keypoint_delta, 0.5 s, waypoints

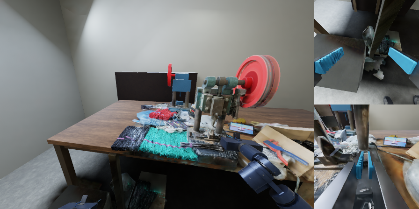R 460 407 584, 19 26 95, 98 0 -20, 9. L -396 773 437, 3 69 72, 100 -3 -2, 92. Base. Camera 463, 0 31 95, 100 -1 0

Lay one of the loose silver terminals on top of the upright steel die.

R482507495502442508490442512 L500500500500501500500500500 B500500500
